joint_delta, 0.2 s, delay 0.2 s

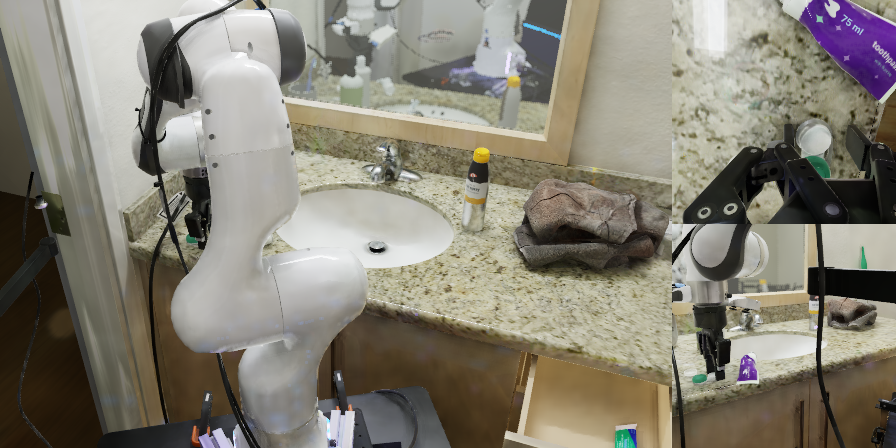R joints 7 22 1 -121 0 142 -57, 565 82 17, -3 0 -100, -89 46 3, 50. Camera -699 57 845, 83 -17 -54, -20 -98 0

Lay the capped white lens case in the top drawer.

R500504500494498527496460
